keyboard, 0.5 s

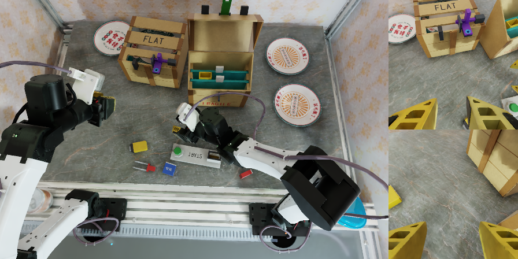R -51 748 282, -71 50 50, 54 -7 84, 55. L -253 594 291, 31 67 67, 92 -4 -38, 30. Camera 844, -1 95 32, 100 1 0

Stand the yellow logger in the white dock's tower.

R> a38 f34 s34 k5 q19 l4
